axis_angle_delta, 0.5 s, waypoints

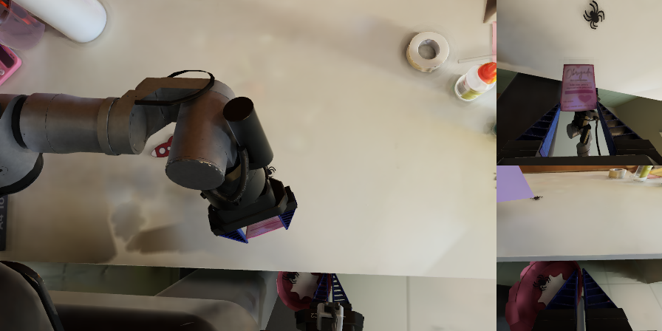R 26 -242 -48, 85 1 -53, 1 -100 0, 11. L 120 -130 112, -44 -16 -89, 35 -94 -1, 70. Camera 176 -210 842, 7 15 -99, 1 -99 -15

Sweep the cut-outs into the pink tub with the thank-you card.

right position: 0.0 0.0 0.0; rotation: 0.22 -0.87 -0.44 0.1; gripper: 0.0
left position: 3.7 1.0 0.3; rotation: 0.24 -0.66 -0.72 5.2; gripper: 3.0
